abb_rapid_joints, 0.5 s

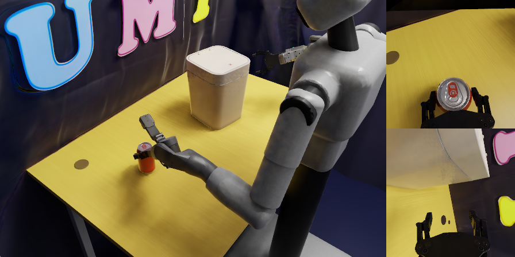R joints -34 57 21 -97 -15 -29 18, 438 -385 222, 82 46 -35, 45 -14 88, 72. L joints -1 24 1 -95 -12 42 -20, 526 268 90, 75 -25 -61, -32 -95 0, 70. Camera -201 900 956, 48 -62 -62, -79 -62 0
T_ROB_R: MoveAbsJ [-33.7,56.9,21.3,-97.3,-14.7,-28.8,17.7], vmax, fine, tool0;
T_ROB_R: g_MoveTo 72.4;
T_ROB_L: MoveAbsJ [-1.4,24.1,1.2,-95.3,-12.4,42.2,-20.2], vmax, fine, tool0;
T_ROB_L: g_MoveTo 69.9;

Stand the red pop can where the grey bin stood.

T_ROB_L: MoveAbsJ [5.8,26.4,-4.2,-105.4,-14.9,46.4,-21.4], vmax, fine, tool0;
T_ROB_L: g_MoveTo 72.4;
